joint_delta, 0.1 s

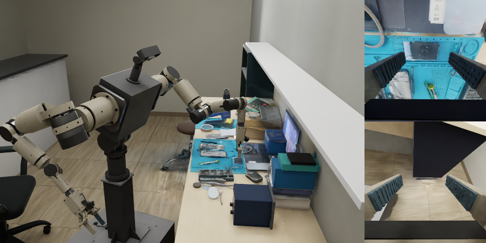R joints 46 -94 81 118 -54 -9 -151, 248 -456 -3, 71 0 -70, 22 -95 23, 76. L joints -159 -98 120 -67 -18 112 -53, 615 334 50, -1 0 -100, 34 -94 -1, 76. Base. Camera 988 -1303 853, -38 86 -34, 91 40 0

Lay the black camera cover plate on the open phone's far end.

L511501505484509497497500 B500500500
